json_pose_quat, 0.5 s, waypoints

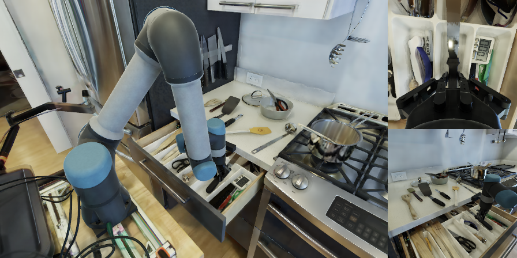R 454 -88 -106, 6 -4 -100, 9 -100 5, 25. Camera -68 -505 632, 55 60 -58, 72 -69 -3
{"arm": {"position": [0.454, -0.088, -0.106], "rotation": [0.022, 0.998, 0.045, 0.030], "gripper": 0.025}}

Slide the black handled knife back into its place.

{"arm": {"position": [0.422, -0.086, -0.106], "rotation": [0.016, 0.999, 0.033, 0.014], "gripper": 0.010}}
